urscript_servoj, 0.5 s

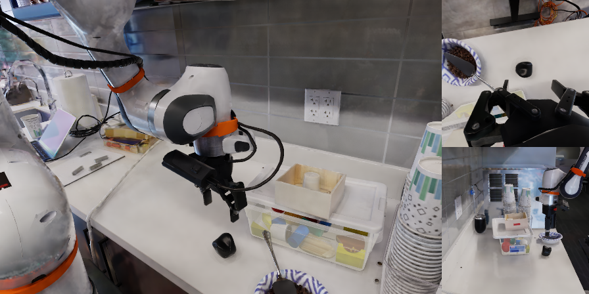R joints -6 -9 5 -164 2 155 3, 365 6 130, 0 -1 -100, 8 100 -1, 90. Camera -28 -399 552, 65 64 -41, 68 -73 -8
servoj([-0.1098, -0.1574, 0.0945, -2.8540, 0.0428, 2.7092, 0.0516])
rq_move(0)

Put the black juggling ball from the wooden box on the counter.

servoj([-0.1226, -0.1662, 0.1065, -2.8545, 0.0496, 2.6997, 0.0405])
rq_move(1)
